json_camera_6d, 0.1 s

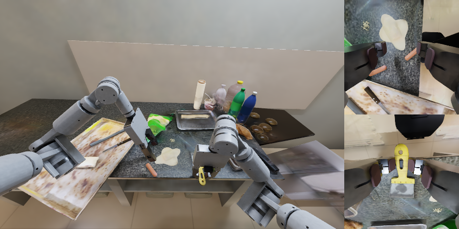R 178 373 705, -4 77 64, -99 -11 8, 37. L -110 224 719, 30 76 57, 0 60 -80, 102. Base. Camera 724, 4 -80 -60
{"right": {"position": [0.178, 0.373, 0.705], "rotation": [-0.128, 0.628, -0.768, -0.991, -0.110, 0.076], "gripper": 0.037}, "left": {"position": [-0.110, 0.224, 0.719], "rotation": [0.953, -0.239, -0.185, -0.005, 0.600, -0.800], "gripper": 0.102}, "base": [0.000, 0.000, 0.000]}

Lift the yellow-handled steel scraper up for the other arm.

{"right": {"position": [0.179, 0.374, 0.704], "rotation": [-0.136, 0.627, -0.767, -0.990, -0.113, 0.083], "gripper": 0.037}, "left": {"position": [-0.110, 0.224, 0.719], "rotation": [0.954, -0.237, -0.185, -0.006, 0.600, -0.800], "gripper": 0.101}, "base": [0.000, 0.000, 0.000]}
